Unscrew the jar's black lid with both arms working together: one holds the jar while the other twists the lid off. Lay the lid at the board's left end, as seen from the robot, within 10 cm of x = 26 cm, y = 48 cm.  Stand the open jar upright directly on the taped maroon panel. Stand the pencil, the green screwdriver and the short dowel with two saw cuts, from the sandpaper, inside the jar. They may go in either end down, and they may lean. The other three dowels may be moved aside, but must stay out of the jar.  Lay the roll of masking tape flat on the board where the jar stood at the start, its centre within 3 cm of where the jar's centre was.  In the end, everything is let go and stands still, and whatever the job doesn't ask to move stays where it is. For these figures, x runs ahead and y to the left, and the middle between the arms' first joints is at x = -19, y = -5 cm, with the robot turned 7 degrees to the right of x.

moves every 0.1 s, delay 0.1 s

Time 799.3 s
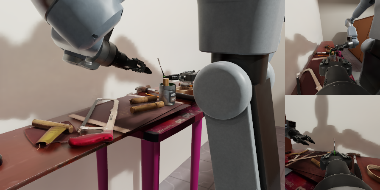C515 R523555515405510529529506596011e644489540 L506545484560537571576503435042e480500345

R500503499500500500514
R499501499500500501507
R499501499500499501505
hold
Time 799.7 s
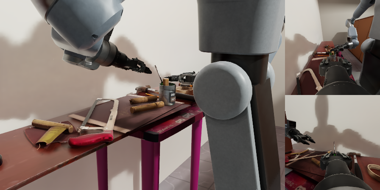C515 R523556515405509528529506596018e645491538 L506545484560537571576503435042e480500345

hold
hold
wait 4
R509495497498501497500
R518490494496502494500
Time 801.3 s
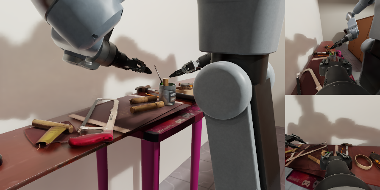C515 R529556524419549533544514589017e651470543 L506545484560537571576503435042e480500345

R485500524491504487500
R485502524491505487500
R484504522491505487500
R484507521491505487500
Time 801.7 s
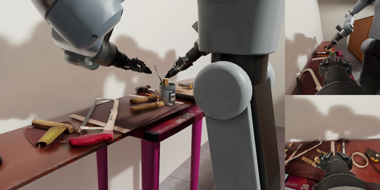C515 R526559533435570529554515583017e648469546 L506545484560537571576503435042e480500345

R484509520492505487500
R485511519492505488500
R486511517493505489500
R488510516494504490500e477525503
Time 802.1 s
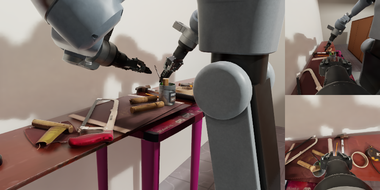C515 R521564538453585523562514577017e640477548 L506545484560537571576503435042e480500345

R490507511496503494500e483519501
R493506510497503495500
R496507506496502494500
R494504507497502496500
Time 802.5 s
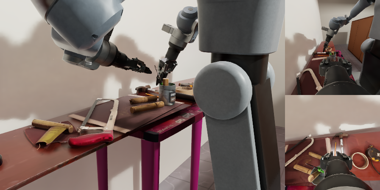C515 R518568542463591518567512574017e632484549 L506545484560537571576503435042e480500345

R495503507498502496500
R496503505498501496500
R495503505498501497500e488499506
R496504505498501497500e488497506
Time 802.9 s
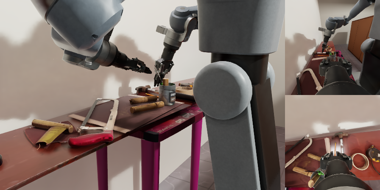C515 R516570544469594516569511572017e627487550 L506545484560537571576503435042e480500345

R497503505499501497500
R498502503
hold
hold
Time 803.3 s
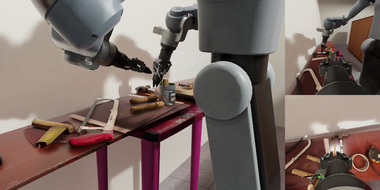C515 R515571545472595515570510571017e624486551 L506545484560537571576503435042e480500345

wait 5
R500509500500502500500
R500516500
R501519498499503500500
R501513499
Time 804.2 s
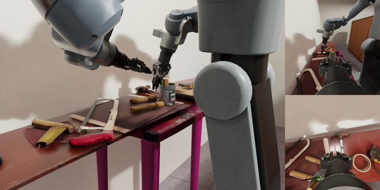C515 R515574545472595516571510569017e623488551 L506545484560537571576503435042e480500345

R500510499
R500510500e497498502
R501510499e497497503
R500507501
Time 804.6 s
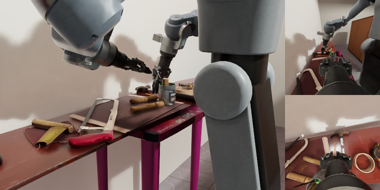C515 R515579545473595515572510568017e622489550 L506545484560536571576503435042e480500345

R500506502
R500506501
R500506500
R500506499
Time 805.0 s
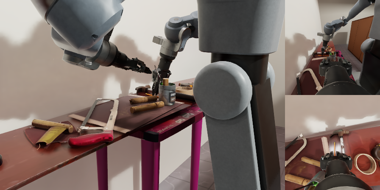C515 R515581545472595516572510568017e622489550 L506545484560536571576503435042e480500345

R500504499
R501502499
R501501499500500500483
R500501499500500500483
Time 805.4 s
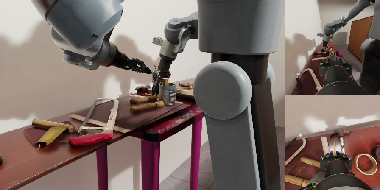C515 R515582545472595516572510568014e621489550 L506545484560536571576503435042e480500345

R500501499500500500491
hold
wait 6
R501482499500500501496
R501464498501499502495
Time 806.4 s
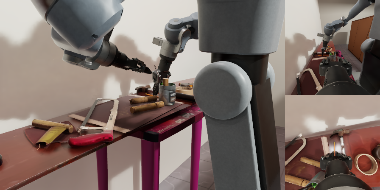C515 R515581545473595515572510568006e622488550 L506545484560536571576503435042e480500345

R499455500506497509495
R498459497509496515495
R503466491509495516495
R503466489509495517495
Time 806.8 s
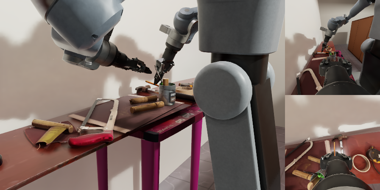C515 R515566545459588522568514572006e631481550 L506545484560536571576503435042e480500345

R504467490509495517495
R505468489509494516495
R505468489510494516495
R505469489509495515495
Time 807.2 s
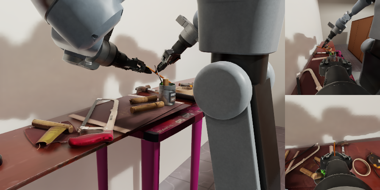C515 R516555542439574528560520578006e643471548 L506545484560536571576503435042e480500345

R505471488508495515495
R504471490509495516495
R507476486509496515495
R507479482509496515495
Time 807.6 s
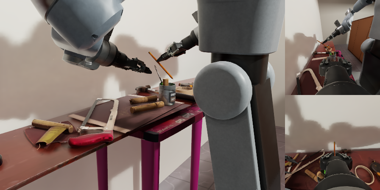C515 R517540538419549532547522585006e650461545 L506545484560536571576503435042e480500345

R507484477508496515495
R508489476508496514495
R505497485505498507495
R504500488504499505495e504512494
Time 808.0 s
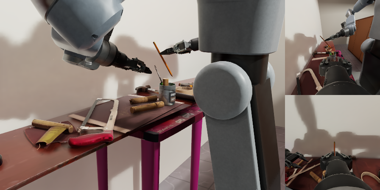C515 R520533529409528531537522590006e652463544 L506545484560536571576503435042e480500345

R502494486505498508495e504515493
R505498485503498507495
R504498490504499506495
R502498493503499504495
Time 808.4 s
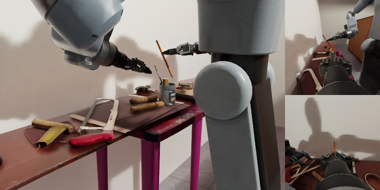C515 R521531523406516530533520592006e652468543 L506545484560536571576503435042e480500345

R502500494502499503495
R501497495502499503495
R501499495502500503495
R501498496502500503495
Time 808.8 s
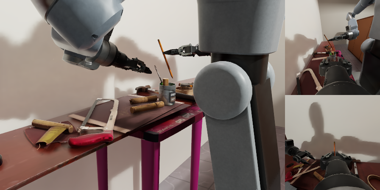C515 R522531520405511529530519593006e652471542 L506545484560536571576503435042e480500345

R501499496502499503495
R501498497502499503495e505506493
R501499498e506505493
hold
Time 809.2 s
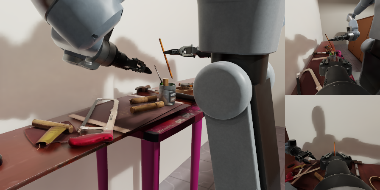C515 R522530517404507528529518594006e653474540 L506545484560536571576503435042e480500345

hold
R499498501
R499498501
R499498501
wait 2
R499515500
R499530499
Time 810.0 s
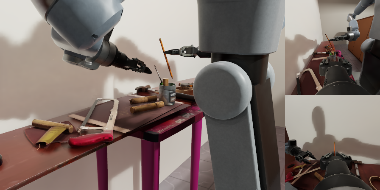C515 R522531517404506528528518594006e654475539 L506545484560536571576503435042e480500345

R500537499
R501525499
R502520498e504515487
R502520497e506516485
